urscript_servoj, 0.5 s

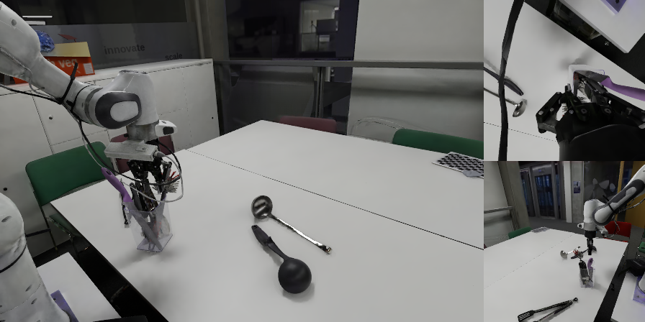R joints 9 -19 1 -153 5 134 -23, 386 75 229, -2 5 -100, -50 87 5, 39. Camera 36 -657 643, 65 64 -41, 68 -73 -6
servoj([0.1538, -0.3300, 0.0148, -2.6738, 0.0839, 2.3360, -0.4066])
rq_move(141)

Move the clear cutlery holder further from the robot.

servoj([0.1692, -0.1455, 0.0111, -2.7186, 0.1110, 2.5566, -0.4267])
rq_move(138)
